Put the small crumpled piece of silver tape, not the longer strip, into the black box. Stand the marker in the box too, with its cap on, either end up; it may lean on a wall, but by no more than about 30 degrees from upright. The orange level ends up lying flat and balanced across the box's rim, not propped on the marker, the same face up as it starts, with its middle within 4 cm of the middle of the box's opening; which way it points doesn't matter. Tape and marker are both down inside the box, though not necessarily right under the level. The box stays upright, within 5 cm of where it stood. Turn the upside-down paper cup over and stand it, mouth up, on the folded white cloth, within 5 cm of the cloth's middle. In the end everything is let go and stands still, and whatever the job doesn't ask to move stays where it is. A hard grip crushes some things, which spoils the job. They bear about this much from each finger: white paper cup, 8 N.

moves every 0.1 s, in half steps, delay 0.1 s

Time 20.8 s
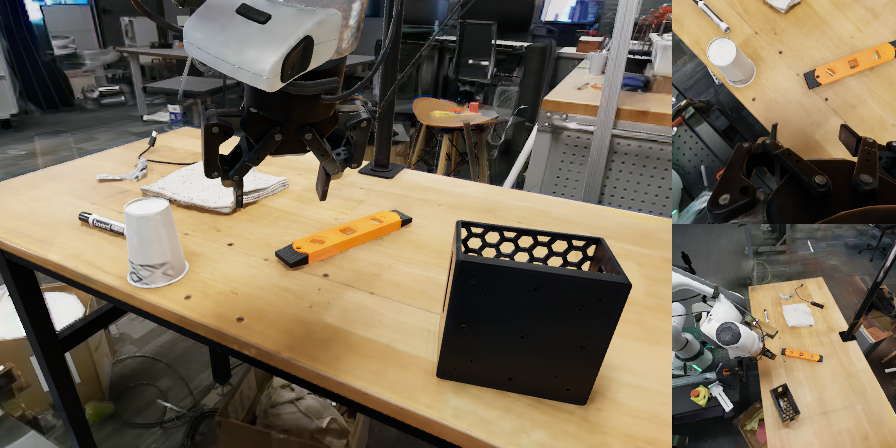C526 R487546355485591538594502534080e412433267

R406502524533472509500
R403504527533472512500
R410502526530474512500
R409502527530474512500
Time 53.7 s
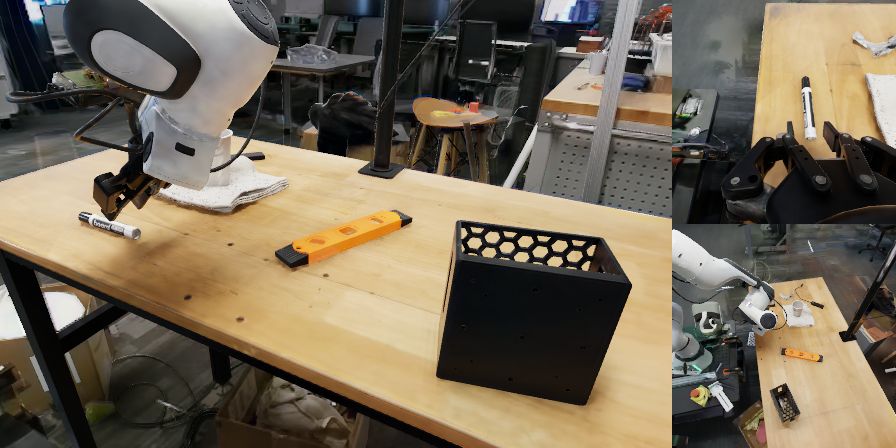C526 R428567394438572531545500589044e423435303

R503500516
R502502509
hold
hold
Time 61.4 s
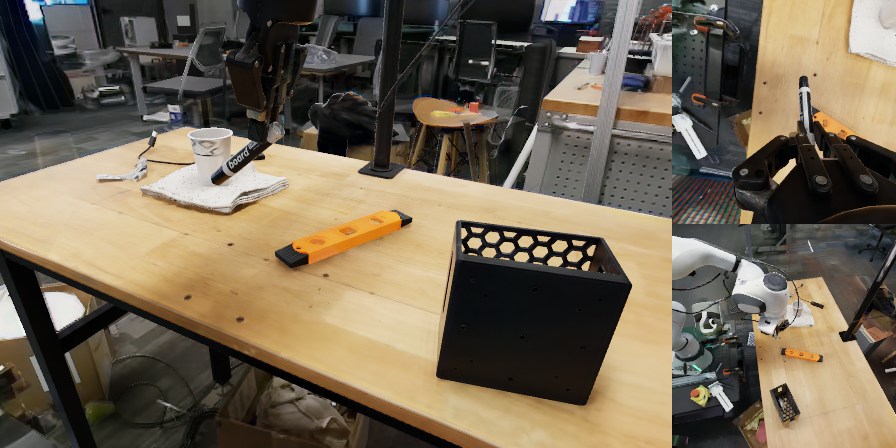C526 R483534373485599506533499594017e417431284

R564464449490502475490
R577462446489502470490
R560466457494502477490
R564464459493502475490
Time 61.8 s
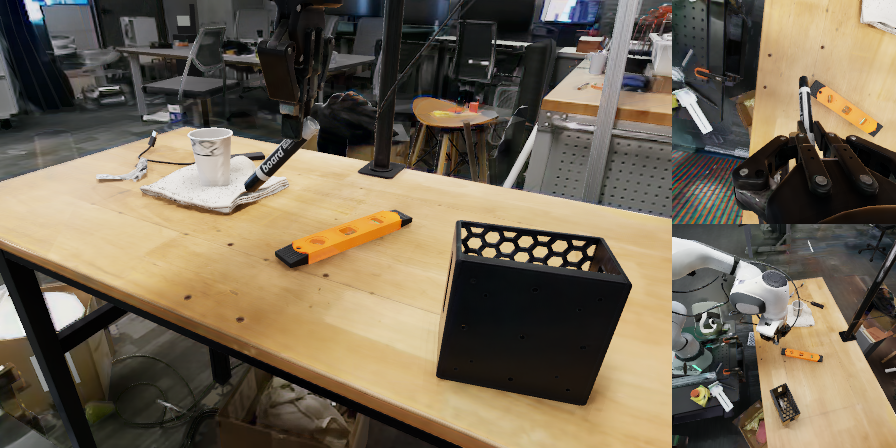C526 R493532367495600501531501595017e417431283

R570464456493502472490
R582462452492500468490
R564468461496502473490
R565468460496502473490
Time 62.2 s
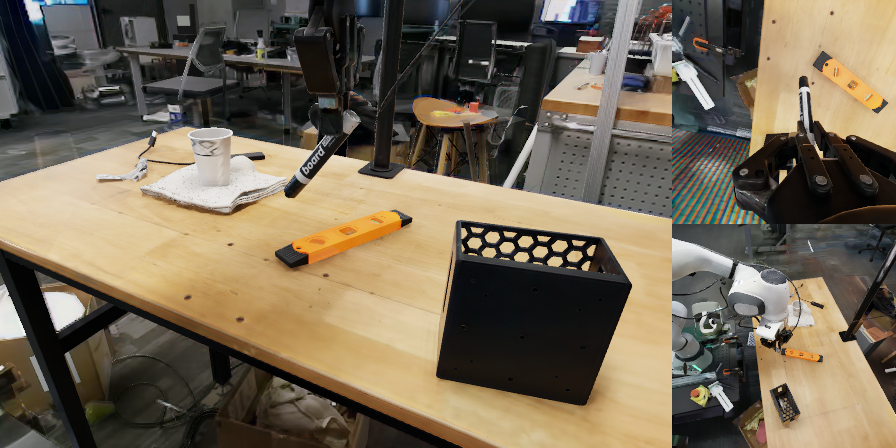C526 R503529361506600496530502595017e417431282

R570466459496502473490
R582462455495500468490
R565466463497502474490
R567466462496502473490
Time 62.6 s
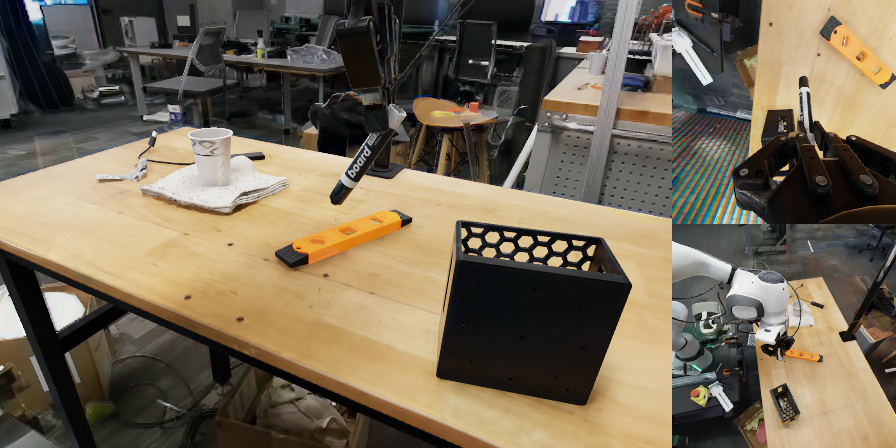C526 R514526356517598493528502596017e417431282

R571464461496500470490
R581462458495500468490
R565468466497500474490e488500494
R566470464497500474490
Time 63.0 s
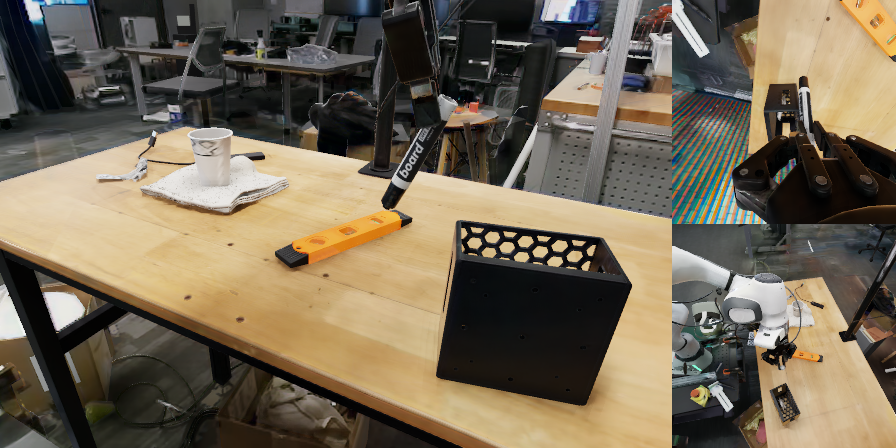C526 R524523351529595490527502596017e417431282

R574470464496500470490
R582470462494498467490
R563476470496500473490
R564476471496500473490
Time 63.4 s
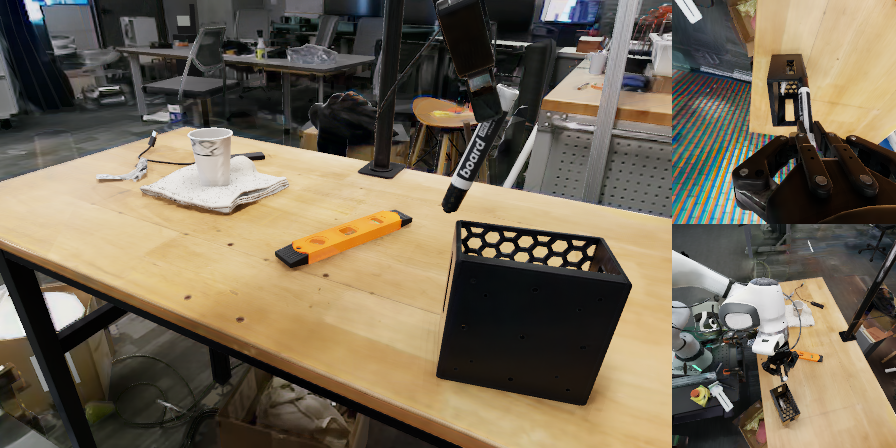C526 R535520345540591488526502596017e417431283

R564474471496498473490
R567472472497498471490
R563474473497498474490
R545478482499500480490
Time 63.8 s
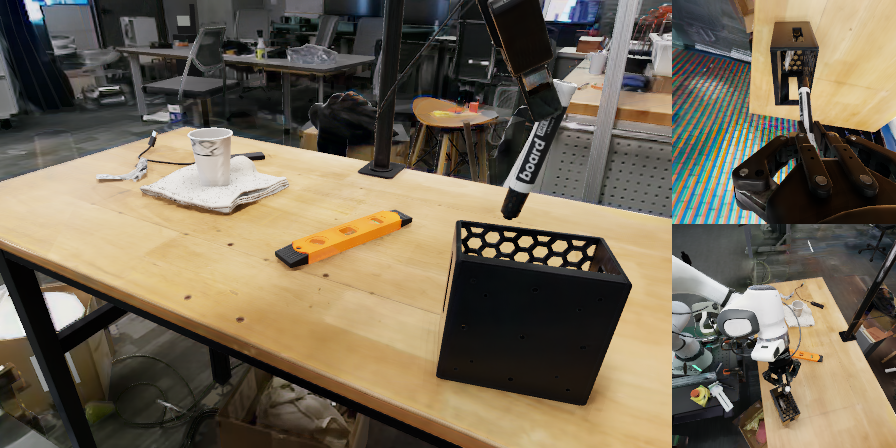C526 R545518340550586485525502597017e419432283

R537480485501500482490
R535482490502500483490
R534482491502500483490
R531484491500500484490
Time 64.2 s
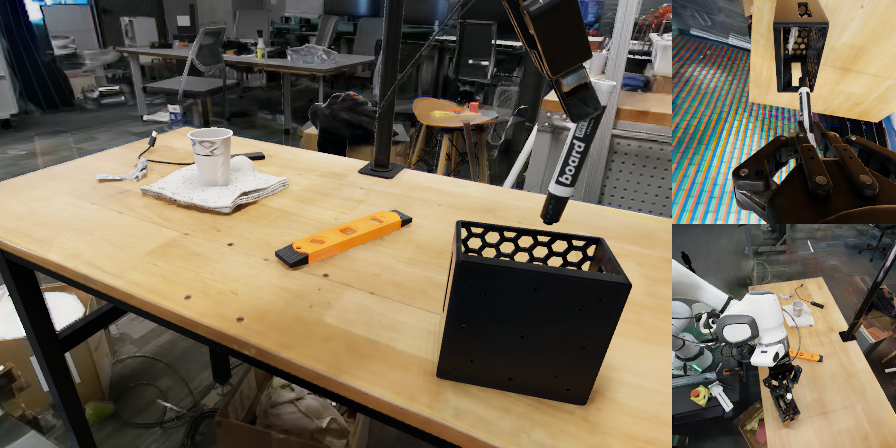C526 R550518337555582484524502597017e420432284

R528484493502500486490
R526484494502500486490
R526484494502500486490
R526484494503500485490
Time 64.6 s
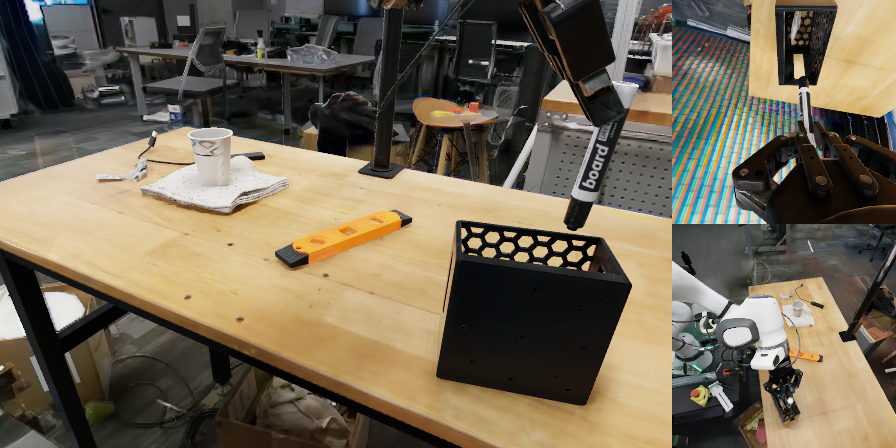C526 R553518336558580483524503597017e421432285

R520484496503500487490
R514484499504500489490
R508482501504500492490
R507482502504500492490
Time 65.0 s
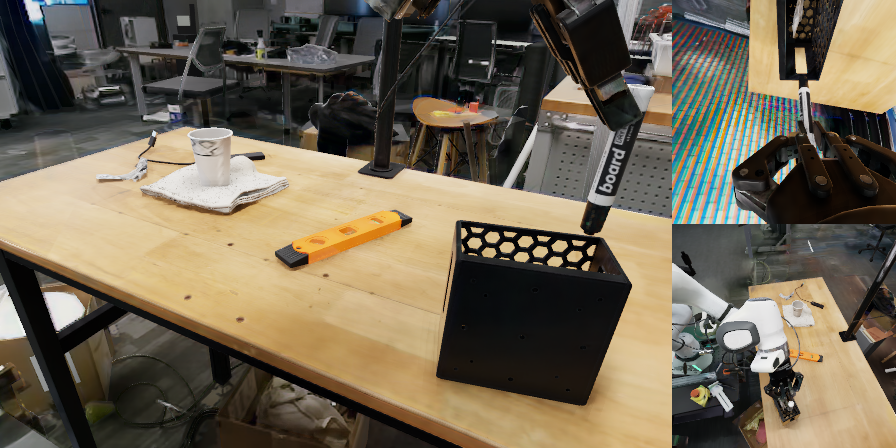C526 R555518335560578483524503597017e422432285

R507482502504500492490
R507482502504500492490
R504484502502500493490
R500488500
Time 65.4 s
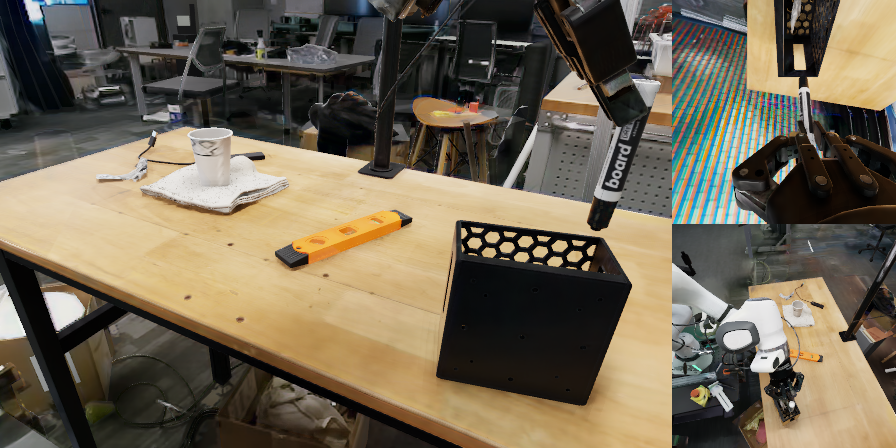C526 R556517335561577484524501597017e422432285

R496492501
R494494502
R493496501
R494498499
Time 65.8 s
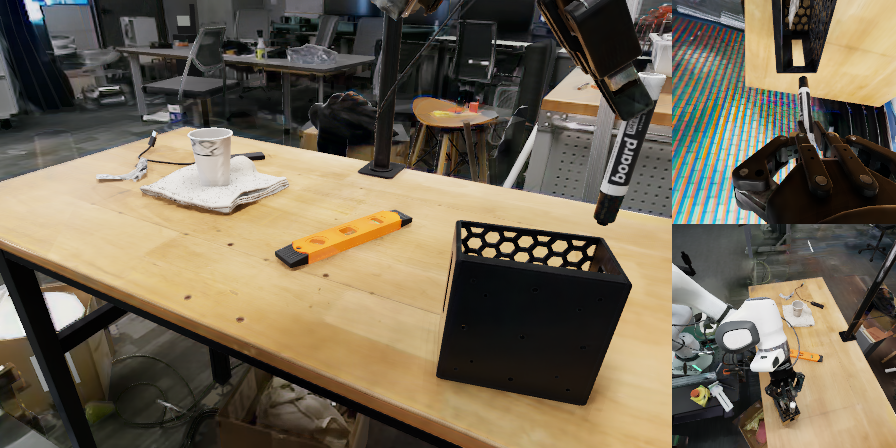C526 R557516335563576484524500597017e422432285

R495500497
R495502497
R495504497
R495504497
R495504497
R495502497
